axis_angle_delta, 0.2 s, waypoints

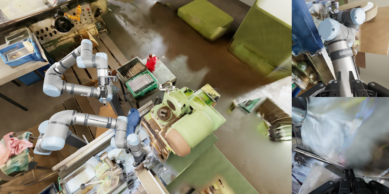R 752 -8 294, 43 -24 -87, 3 97 -25, 6. L 318 114 628, 62 -61 -50, 39 -31 87, 18. Camera 836 -38 1599, -31 33 -89, 75 66 -1

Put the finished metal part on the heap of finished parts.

right position: -0.4 0.3 0.8; rotation: -0.59 0.23 0.78 7.8; gripper: 0.0
left position: 0.0 0.0 0.0; rotation: 0.85 -0.52 -0.10 0.1
